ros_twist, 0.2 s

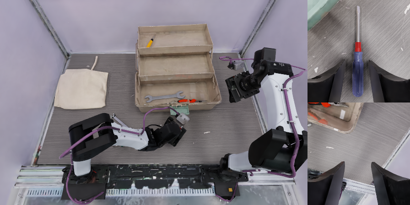R 287 -361 203, 37 12 -92, 39 -92 4, 55. L 192 -102 19, 54 -55 -63, -71 -71 2, 48. Camera -112 -5 864, 49 1 -87, -1 -100 -1

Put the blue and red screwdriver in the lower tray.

right_twist: {linear: {x: 0.000, y: 0.000, z: 0.000}, angular: {x: 0.00, y: 0.00, z: 0.00}}
right_gripper: {position: 0.055}
left_twist: {linear: {x: 0.001, y: -0.001, z: 0.004}, angular: {x: -0.02, y: 0.01, z: -0.01}}
left_gripper: {position: 0.044}
